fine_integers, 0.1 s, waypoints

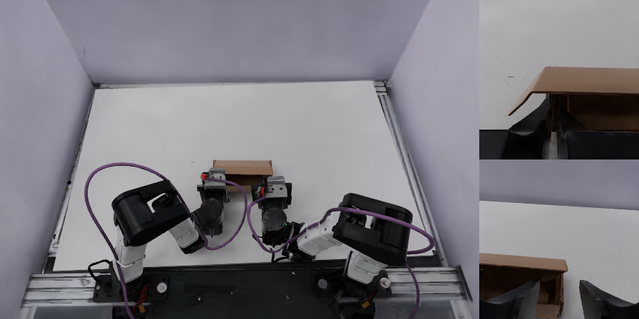R 266 -88 127, 100 -3 -2, -3 -100 7, 45. L 311 75 75, 100 -1 -5, -1 -100 0, 2. Camera -176 -4 969, 52 0 -85, -2 -100 -1
26634,-8809,12689,21968,403,21523,4495,31088,7528,7494,22642,-109,21606,163

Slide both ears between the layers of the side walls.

27039,-9007,13607,21951,333,21942,4562,31036,7609,7497,22742,-81,21454,0
